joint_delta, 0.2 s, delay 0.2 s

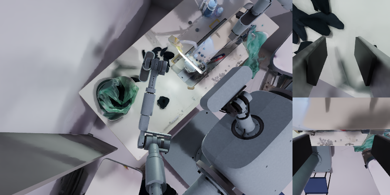R joints -158 -39 -118 -117 95 135 61, 313 -418 313, 0 -1 -100, -2 -100 1, 88. L joints -163 -112 140 -68 -4 91 95, 532 -19 59, 16 -11 -98, -50 85 -18, 40. Camera 257 237 1312, 12 -12 -99, -69 -73 0

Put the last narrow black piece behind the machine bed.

L476494418574495556348499
